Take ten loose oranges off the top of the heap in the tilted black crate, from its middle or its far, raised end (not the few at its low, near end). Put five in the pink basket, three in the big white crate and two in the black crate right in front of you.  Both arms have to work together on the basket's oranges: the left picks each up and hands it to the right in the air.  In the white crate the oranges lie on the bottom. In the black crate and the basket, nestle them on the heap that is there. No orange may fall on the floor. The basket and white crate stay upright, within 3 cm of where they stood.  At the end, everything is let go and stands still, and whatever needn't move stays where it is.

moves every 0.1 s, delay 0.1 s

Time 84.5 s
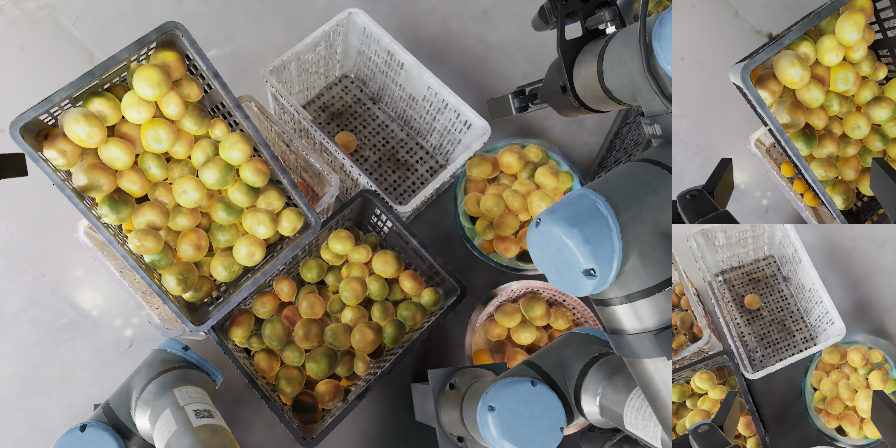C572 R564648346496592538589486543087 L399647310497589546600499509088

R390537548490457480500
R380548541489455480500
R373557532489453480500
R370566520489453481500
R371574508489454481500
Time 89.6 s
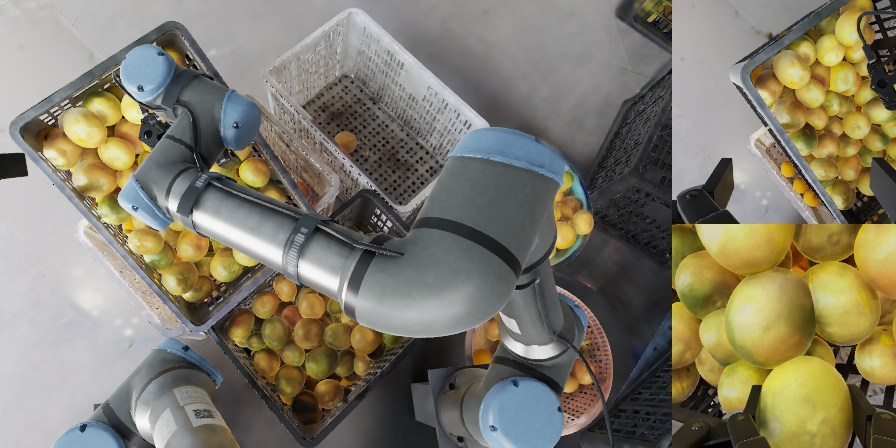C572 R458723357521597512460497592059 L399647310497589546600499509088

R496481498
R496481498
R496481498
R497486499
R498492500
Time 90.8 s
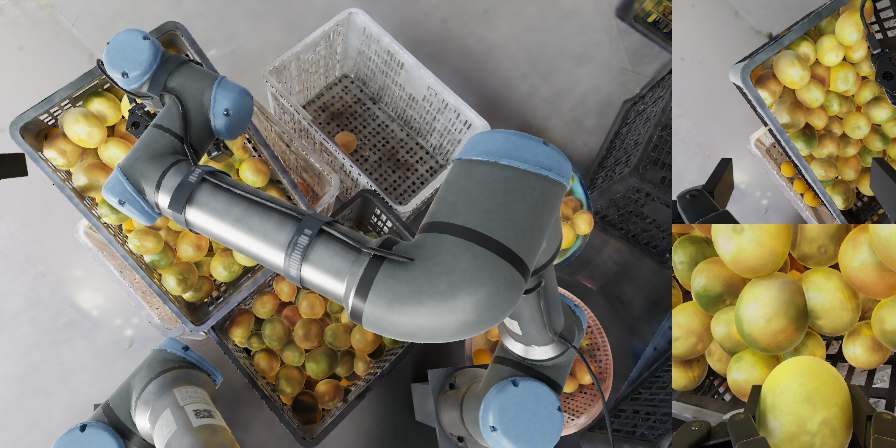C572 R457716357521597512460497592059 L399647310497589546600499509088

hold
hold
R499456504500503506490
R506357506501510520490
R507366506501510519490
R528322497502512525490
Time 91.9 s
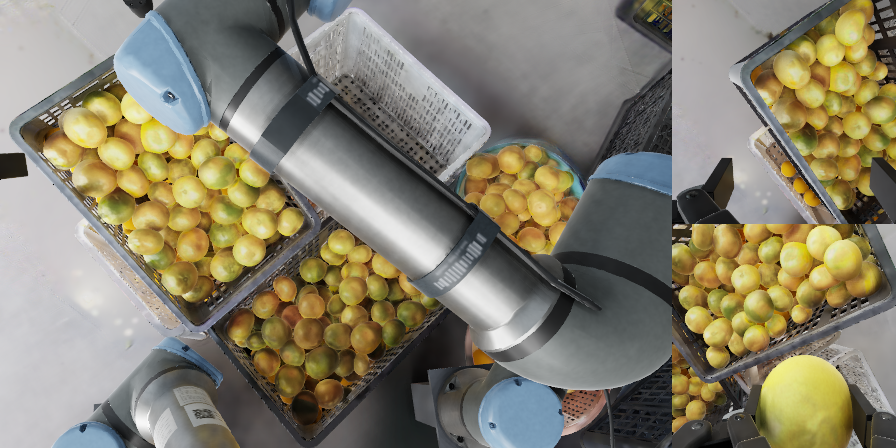C572 R467643355488598514479484596059 L399647310497589546600499509088

R499503501
R500503501
R500502501
hold
hold
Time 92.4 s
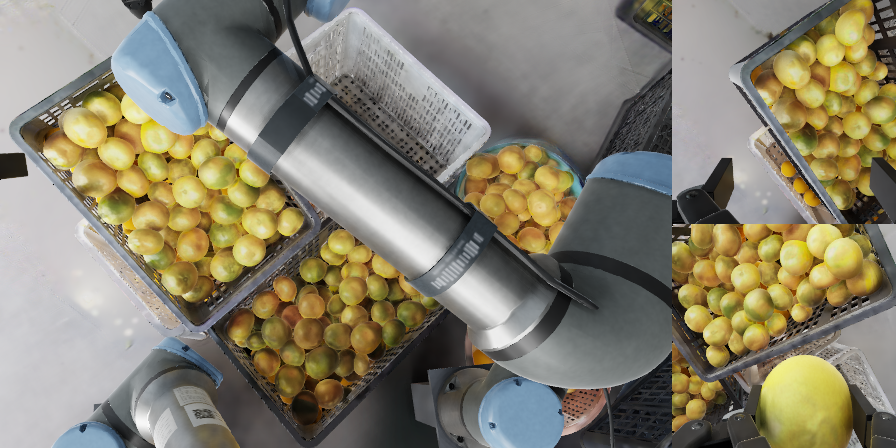C572 R466644355489598514479484596059 L399647310497589546600499509088

R501511508499500500490
R505542528496502497490
R514589557493504494490
R532639581488507491490
R528603558491505494490
R547624560489506494490
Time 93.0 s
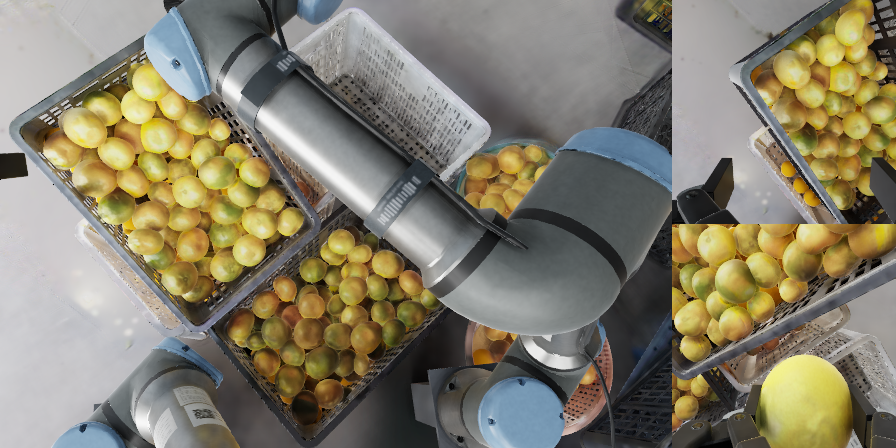C572 R475683379498600502485497599059 L399647310497589546600499509088

R572655562486507495490
R568641555487507495490
R584648538485508497490
R604661521484509498490
R597646517486508498490
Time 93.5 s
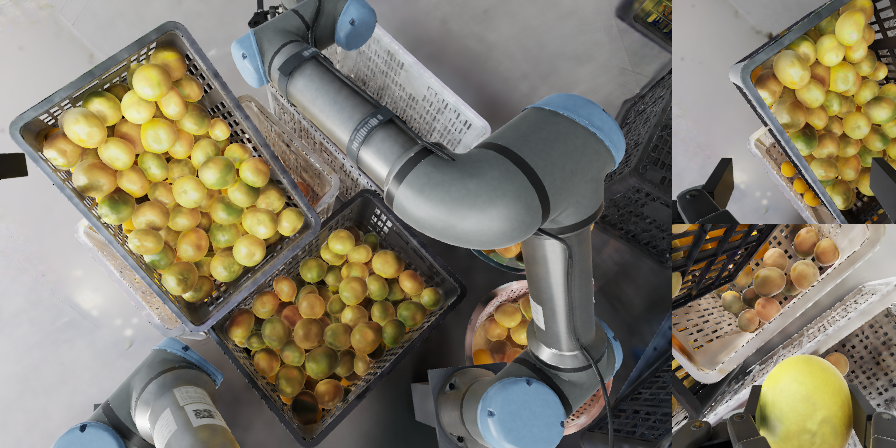C572 R509747399503598481496519598059 L399647310497589546600499509088

R597634496486507499490
R598630478486508501490
R590616478487508501490
R572591469490507502490
R558573468492505502490
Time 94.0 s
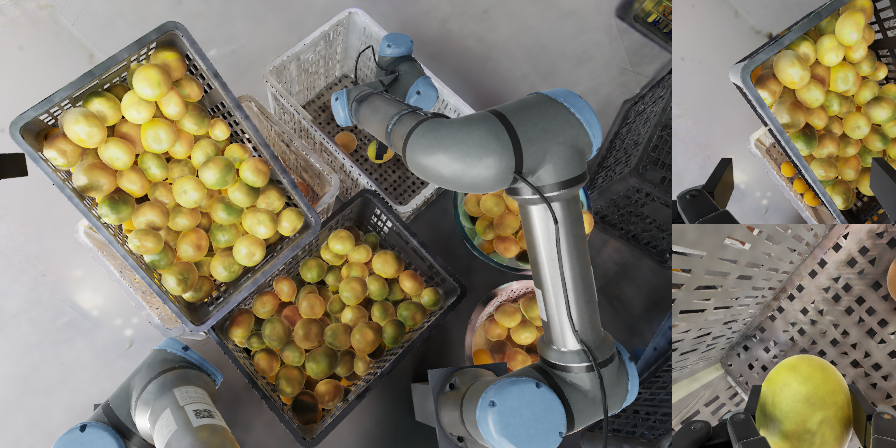C572 R551803391498592462507538592059 L399647310497589546600499509088

R560574465491505502490
R525533483496503501490
R506508496
hold
hold
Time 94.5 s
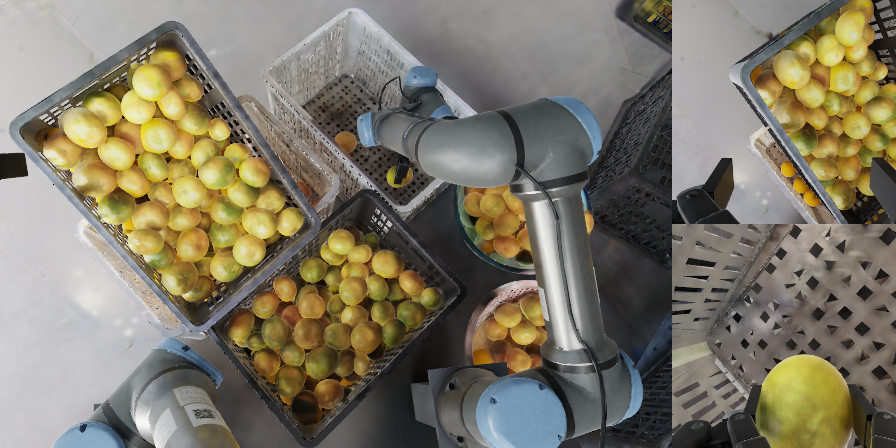C572 R562817385496590457510543590059 L399647310497589546600499509088

hold
L499501501
L495505505499500501500
L490511511499500503500
L486519517498501505500
L484524522498501507500
L483529527498501508500
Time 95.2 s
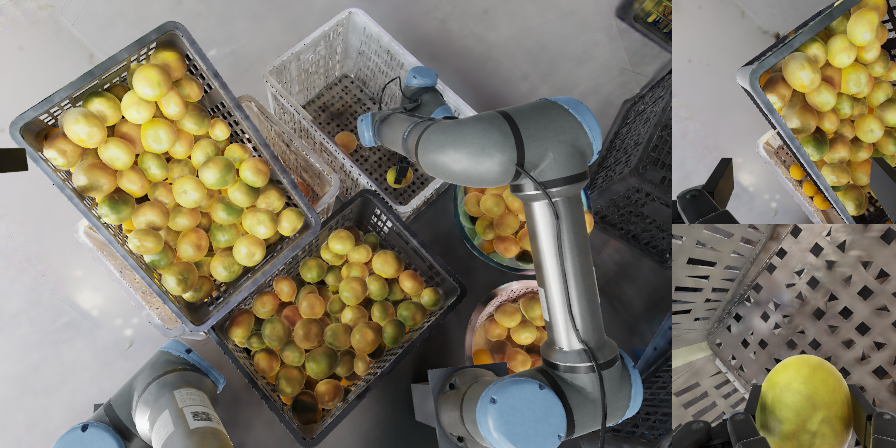C572 R562817384496590457510543590059 L394652315492589545600505508088

L484533532499500509500
L486537535500500509500
L490539537500499510500
L494541537501499510500
L500541537502499511500
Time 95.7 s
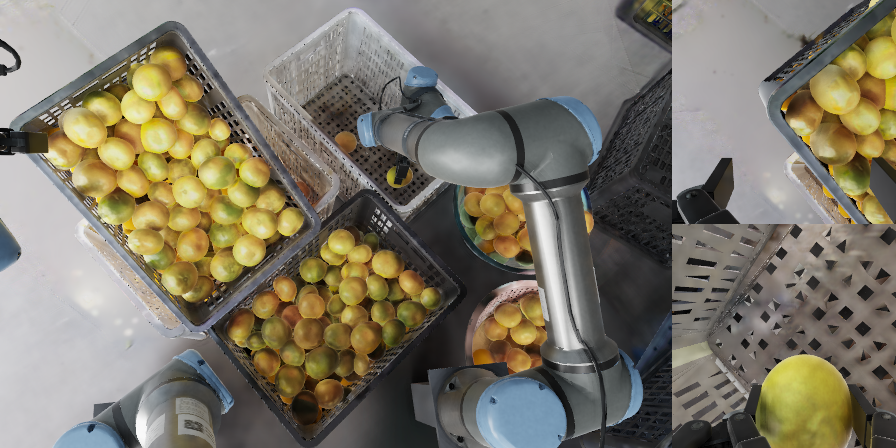C572 R562817384496590457510543590059 L388668331478587544598520509088

L505541535503499511500
L511539532504499511500
L514537527504499509500
L517534523505499508500
L518530518505499508500
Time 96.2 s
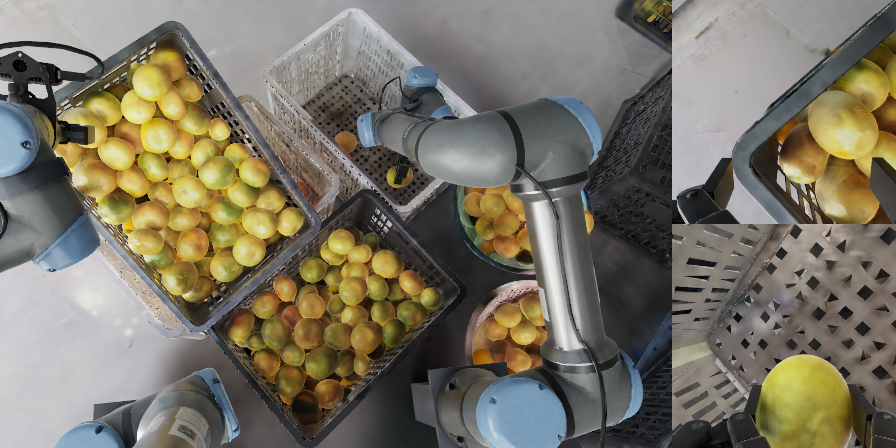C572 R562817385496590457510543590059 L393685345464579549593534512088

L520527514506499507500
L518522510505499506500
L516518507505499504500
L512513504503499503500
L508508501
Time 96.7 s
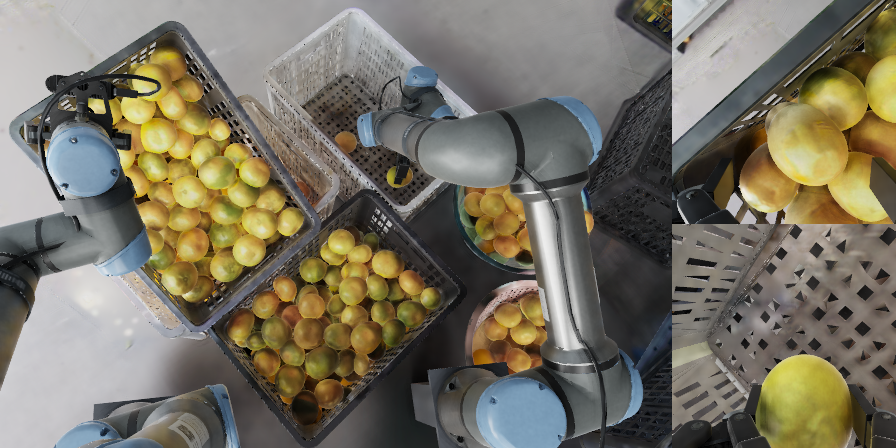C572 R562817385496590457510543590059 L401694349457572555589542516088

L504503500
hold
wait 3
R499502499 L497505503501500500500
R499505499 L495508505
R499507499 L492511507
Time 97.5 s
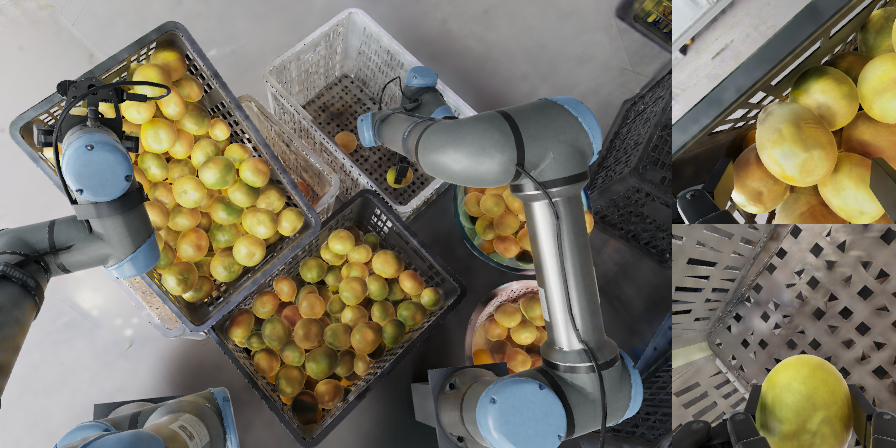C572 R562817385496590457510543590059 L400696350456571555589542517088

R499509499 L492510507
R499509499 L492511507501501500500
R499509499 L492510508
R499508498 L492510508
R499508499 L493510508
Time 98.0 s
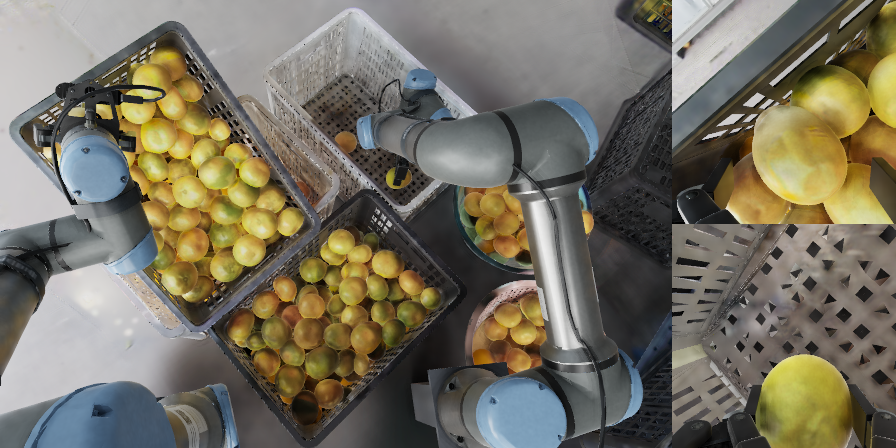C572 R562820384496590457510543590059 L397701353457571556590541516088

R499511499 L493509509
R499514499 L494508508
R500513499 L494506507
R500510499 L496504505
R500507499 L496502504
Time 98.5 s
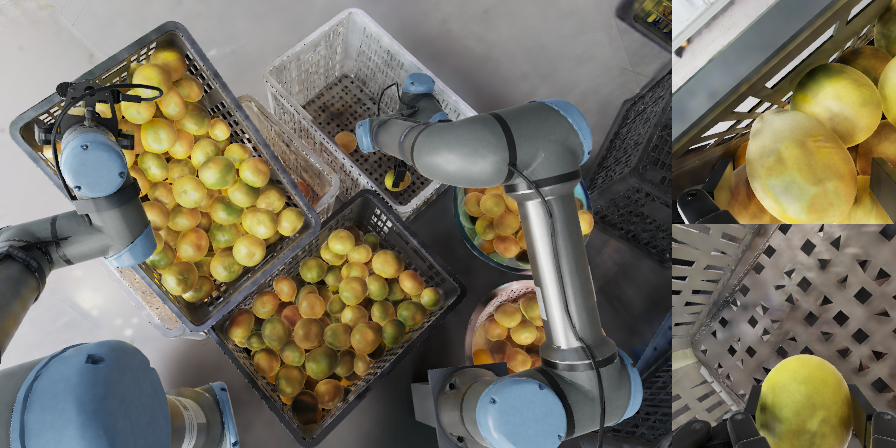C572 R561823384496590457510543590059 L395705356457571556590541516088

R500506499 L498502503
R500505499500499500518 L498501502500500500460
R500504499500499500518 L498500502500500500460
R500503499500499500518 L499499501500500500460
R500503499499500500514 L499499501500500500460
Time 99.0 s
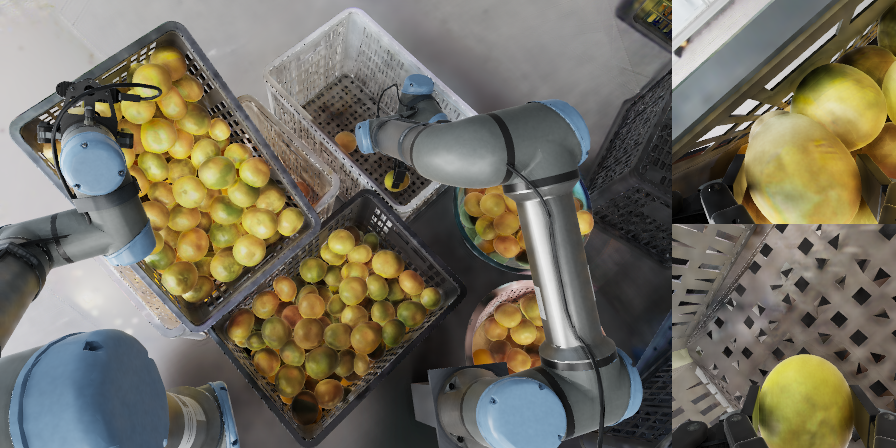C572 R561824384496590457510543590075 L395705357457571556590541516065

R500503499 L500498499500500500460
R500502499 L500499500500500500460
L500499499500500500460
hold
R500495503 L502495496
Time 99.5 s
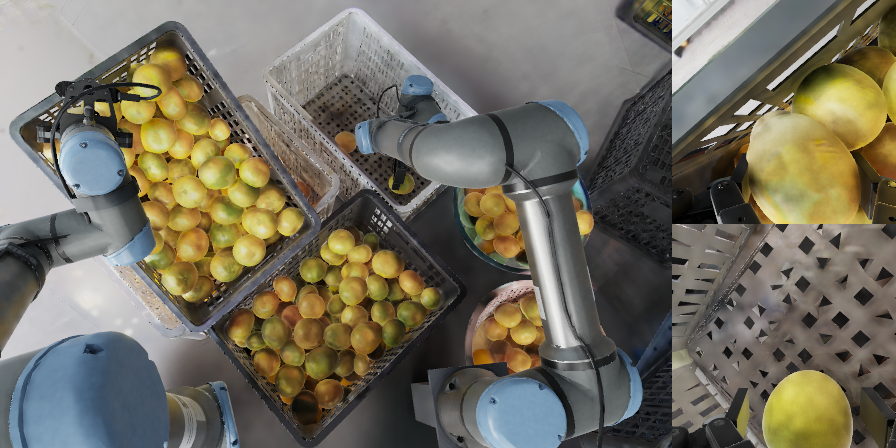C572 R561825384496590457510544589076 L395705356457571556590541516065

R500490505 L505491493
R501485508501500500511 L507487491
R500482509501500500511 L508487491
R501482509501500500511 L507487491
R501483508 L507487491
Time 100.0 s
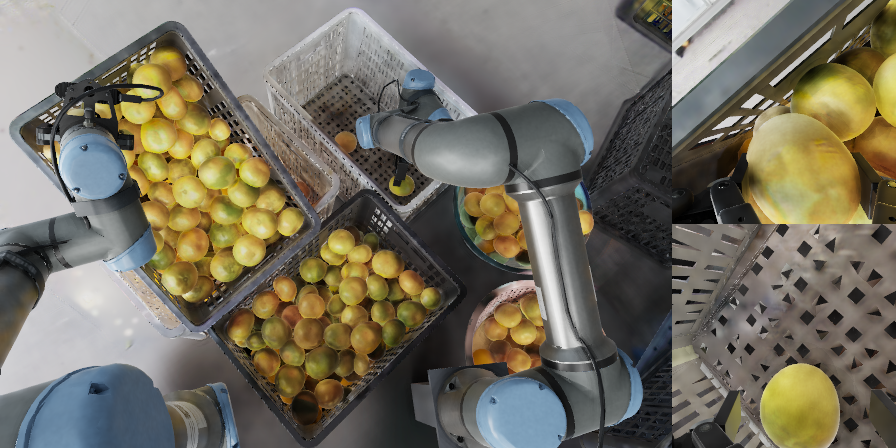C572 R562820386496590457510544589087 L397701353457571556590541516065

R501483510 L507487491
R500483510 L507487491
R500488507 L505492494
R500493504 L502496497
R500497502
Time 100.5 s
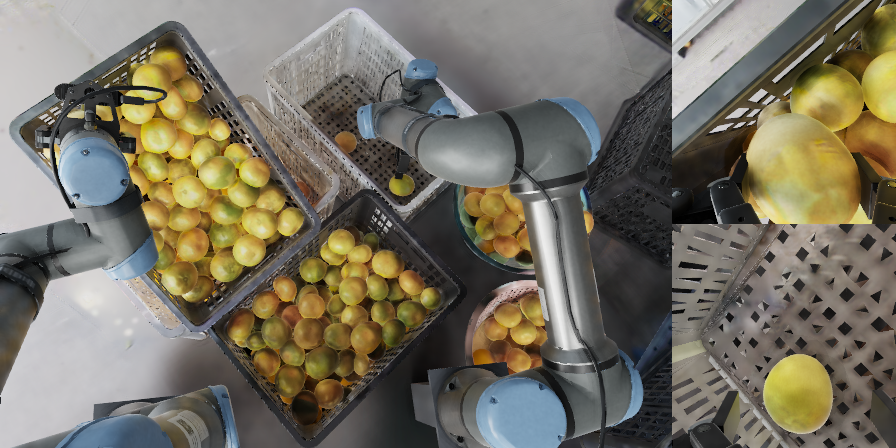C572 R562815389496590457510543590087 L400697350457571556590541516065

R500497502
R500498501
hold
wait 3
L522502499498506499490
L576507491494523497490
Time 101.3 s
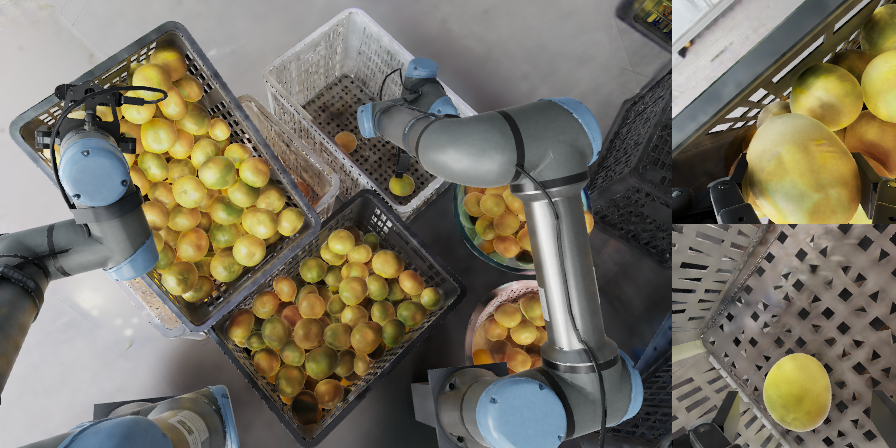C572 R562815389496590457510543590087 L401697350458571556590541516065

L641513472488544493490
L612510475491535495490
L619510457491539494490
L612511444491538494490
L599509448492534495490
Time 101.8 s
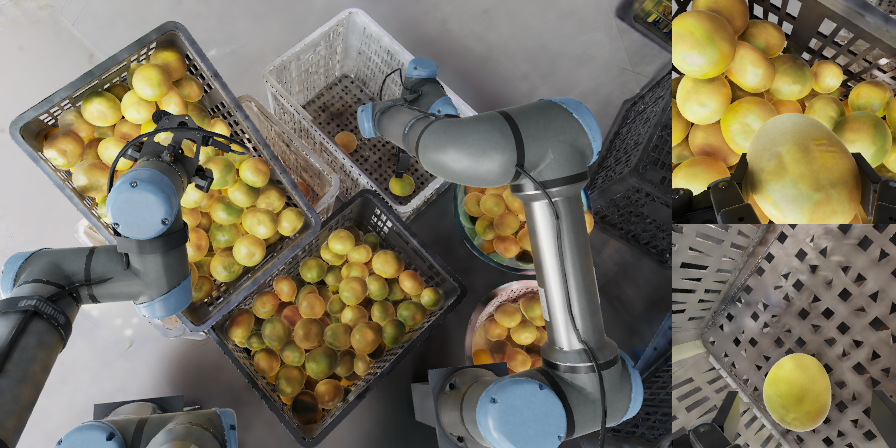C572 R562815389496590457510543590087 L455702334501582557584531455065

L555505465496520497490
L518502488499507499490
L514501490499505499490
hold
hold
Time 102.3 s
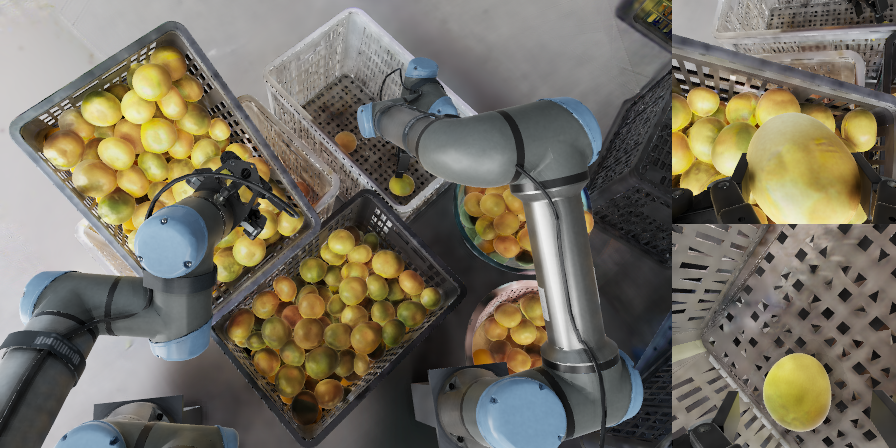C572 R562815389496590457510543590087 L468703325512584553576527441065

hold
hold
L509510496498502500490
L531537481493507499490
L559574455486513498490
L578605422479518498490
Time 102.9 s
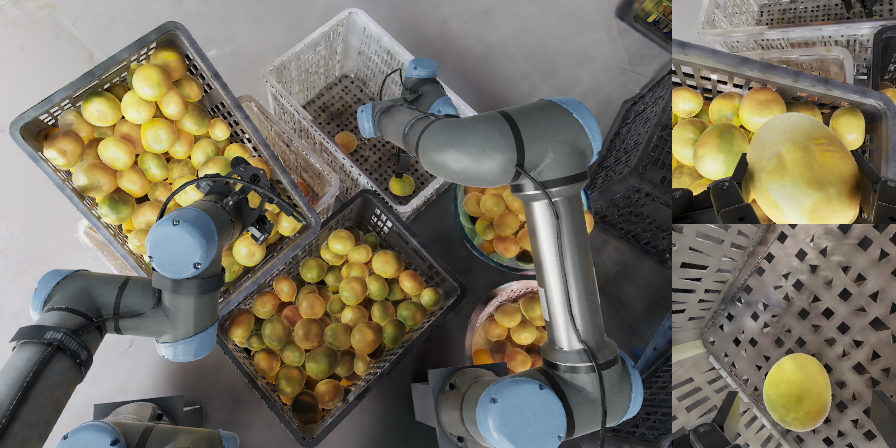C572 R562815389496590457510543590087 L482719315518589543570519431065

L554576439484513499490
L550580418482515501490
L543585393480517503490
L538577401482515503490
L518565399484514505490
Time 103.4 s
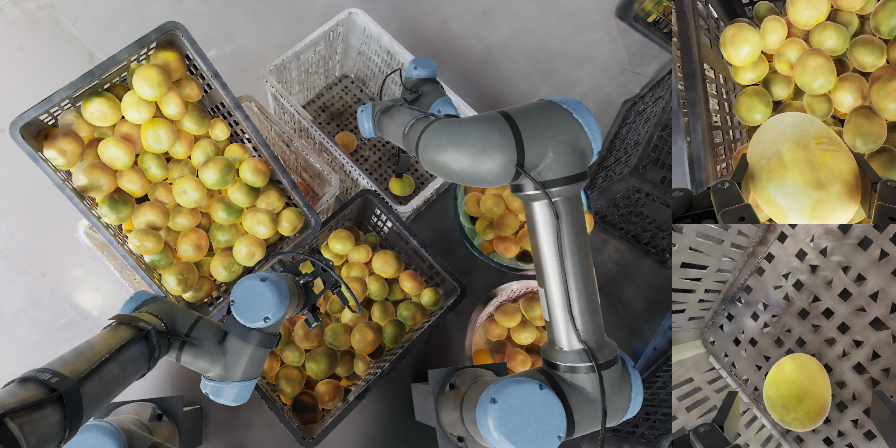C572 R562815389496590457510543590087 L502754276522597512551499414065

L504556399485513506490
L502551407486512506490
L494533431490508505490
L493519457494506503490
L493517462494505503490
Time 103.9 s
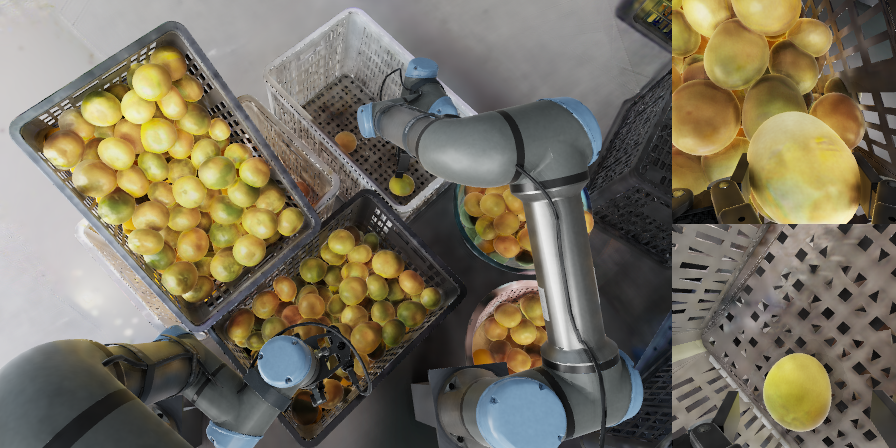C572 R562815389496590457510543590087 L502772242515599492538487409065

L498504491
hold
hold
hold
R493490504502500500500
R473464514507500501500
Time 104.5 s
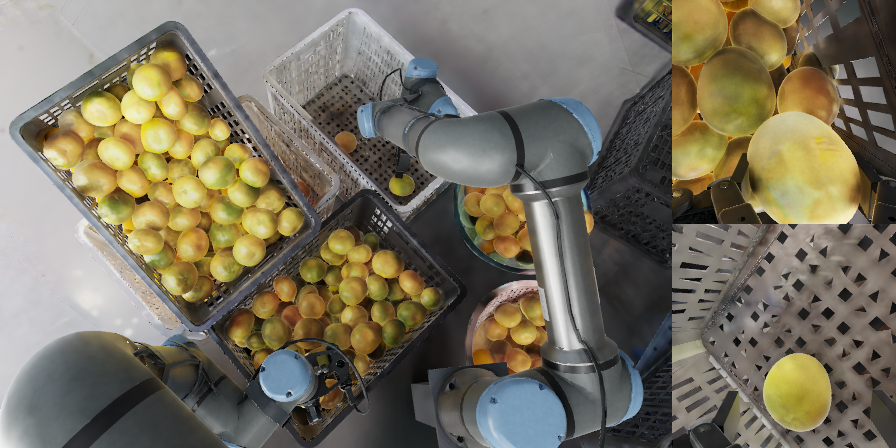C572 R562814389496590457510543590087 L502773240514599490537486408065

R446428524514501502500
R422394527520502504500
R409374519523502506500
R439414509516501505500
R440414500515501506500
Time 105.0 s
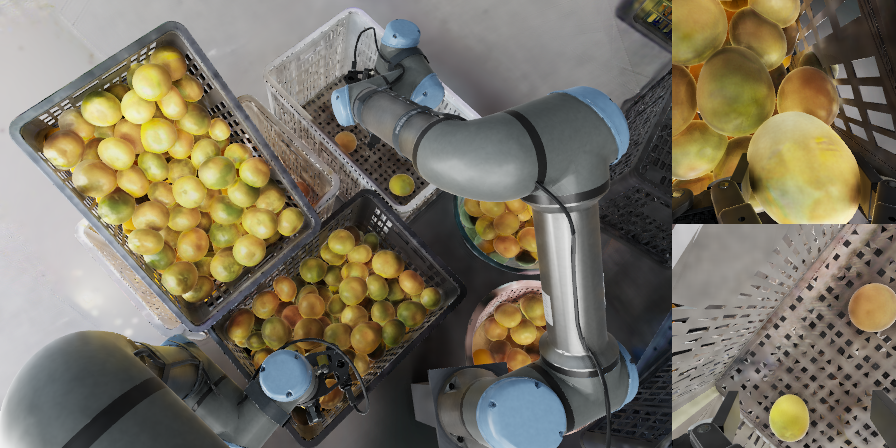C572 R530771398489598485510516598087 L501773240514599490537486408065

R442414493515502508500
R432395486517502510500
R457430488511501507500
R480469493504500503500
R494493498
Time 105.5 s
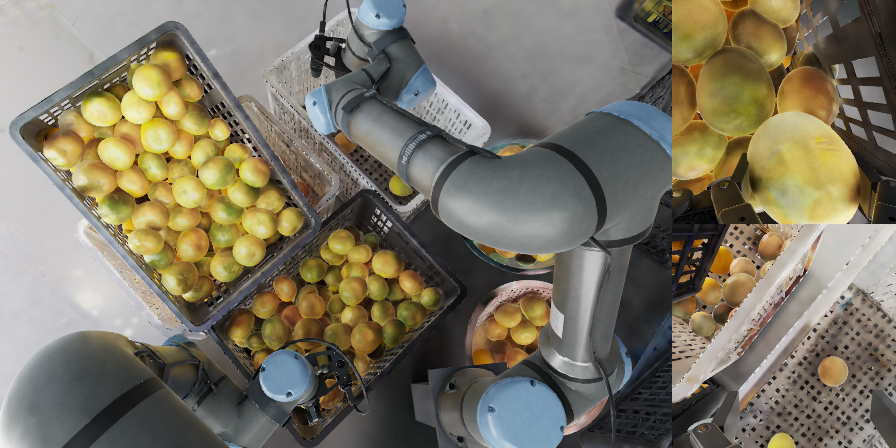C572 R511740395480598502511500599087 L501773240514599490537486408065

hold
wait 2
R489492494503500500500
R462467477510498501500
R430435451518497503500
R412411428524496506500
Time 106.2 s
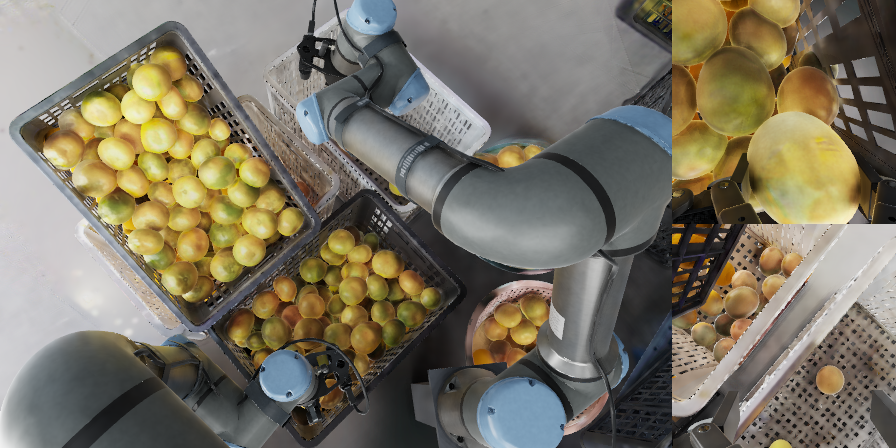C572 R495726384477596515509487599087 L501773240514599490537486408065

R441438447516498505500
R450440443515499508500
R459446444513499510500
R458443439514499511500
R483473472507499506500
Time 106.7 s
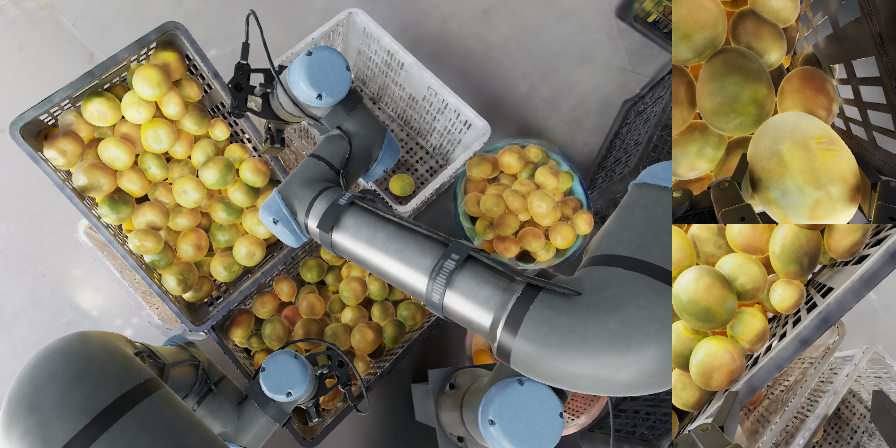C572 R474701359465587535509466594087 L501773240514599490537486408065

R496494493
hold
hold
hold
R479526488500502499500
R444574461501504497500
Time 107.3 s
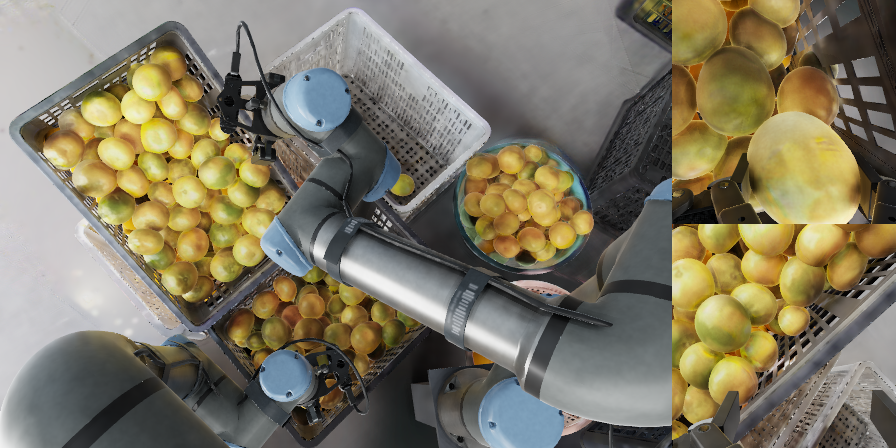C572 R472700357464586537510465593087 L501773240514599490537486408065

R432594447501505497500
R457564462501503498500
R488520488
hold
hold
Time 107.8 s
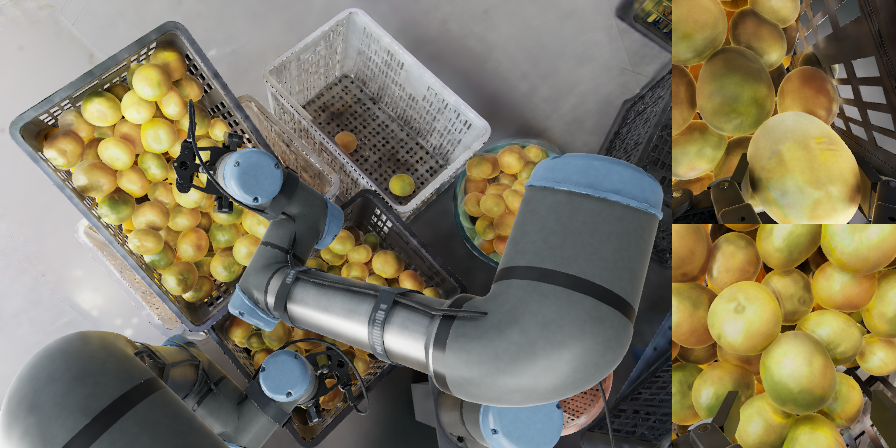C572 R454724344468586539513463592087 L501773240514599490537486408065

hold
R499504501 L500502500
R497509503500501500500 L500504499
R496512504 L501506499
R495512505501502500500 L501506499
R495512505 L501506500
R494512506 L501506500
R494512506 L501506500
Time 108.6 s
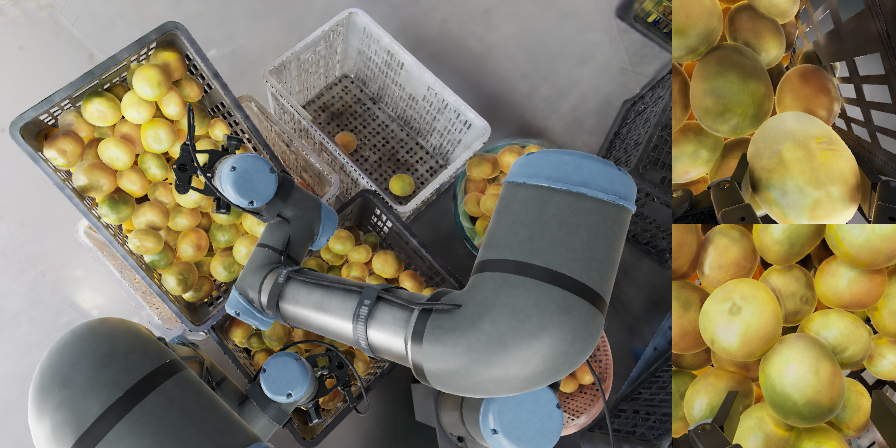C572 R453730346469586540515463592087 L501776239514599490537485408065

R495511506 L501506500
R496511505 L500508501
R496511505 L500511501
R496509505 L501510501
R497507504 L501508501
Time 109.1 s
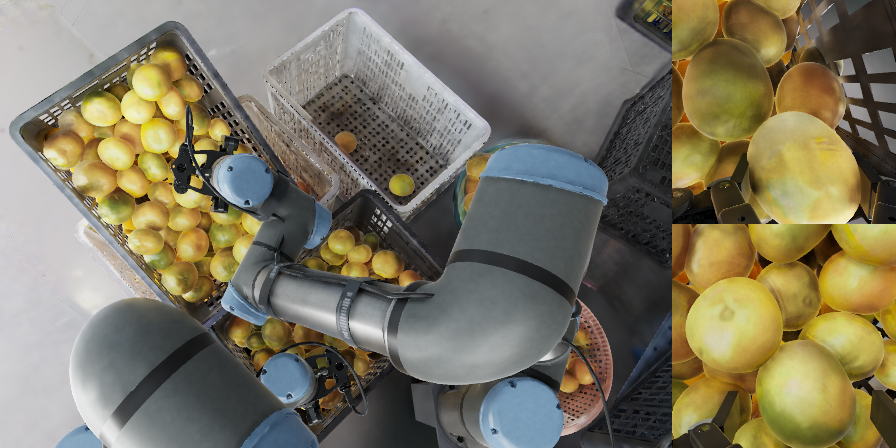C572 R451735348469586540515463592087 L501780239514599490537485408065

R498504502 L501504502
R498503501 L501503501
R498501501500500500460 L501502502500500500517
R498501501500500500460 L501502502500500500517
R499501501500500500460 L501501502500500500517
